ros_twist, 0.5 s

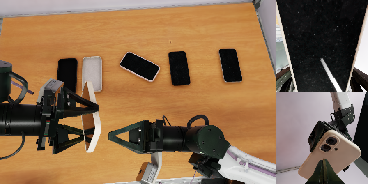R 142 39 334, 6 96 28, -5 -28 96, 0. L 169 92 366, 0 -90 -44, 49 -38 78, 75. Camera 58 -6 816, 35 -2 -94, -7 -100 -1

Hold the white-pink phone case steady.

right_twist: {linear: {x: -0.001, y: 0.001, z: -0.002}, angular: {x: 0.00, y: 0.00, z: 0.00}}
right_gripper: {position: 0.000}
left_twist: {linear: {x: 0.002, y: -0.001, z: 0.004}, angular: {x: -0.02, y: -0.01, z: 0.00}}
left_gripper: {position: 0.060}
